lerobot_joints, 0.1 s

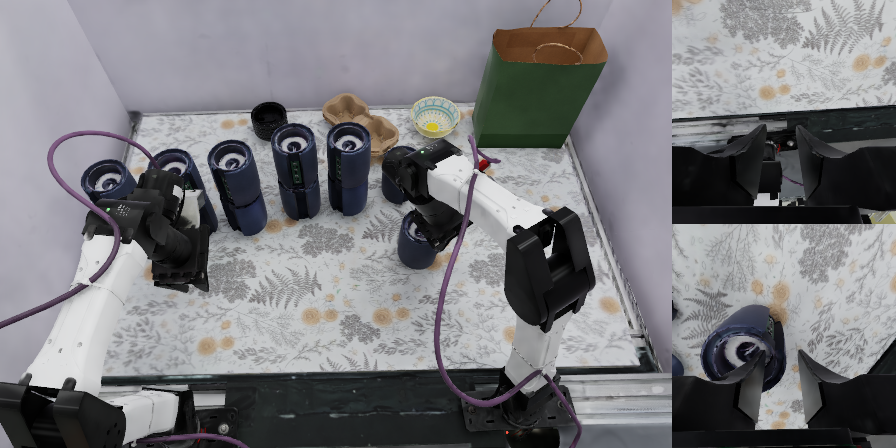R joints 27 105 87 -77 26 95, 307 -197 117, 14 -44 -89, -92 -38 5, 34. L joints -10 72 72 -75 3 -8, 208 253 187, 26 -10 -96, -6 -99 9, 34. Camera -178 11 952, 54 -1 -84, -6 -100 -3
{"right_j1.pos": 27.3, "right_j2.pos": 104.9, "right_j3.pos": 87.3, "right_j4.pos": -77.4, "right_j5.pos": 26.3, "right_j6.pos": 95.1, "right_grip.pos": 37, "left_j1.pos": -10.3, "left_j2.pos": 72.0, "left_j3.pos": 72.3, "left_j4.pos": -74.8, "left_j5.pos": 3.0, "left_j6.pos": -7.6, "left_grip.pos": 37}

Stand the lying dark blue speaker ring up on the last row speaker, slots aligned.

{"right_j1.pos": 27.1, "right_j2.pos": 102.9, "right_j3.pos": 87.6, "right_j4.pos": -78.1, "right_j5.pos": 25.3, "right_j6.pos": 94.9, "right_grip.pos": 38, "left_j1.pos": -10.3, "left_j2.pos": 72.0, "left_j3.pos": 72.3, "left_j4.pos": -74.8, "left_j5.pos": 3.0, "left_j6.pos": -7.6, "left_grip.pos": 37}
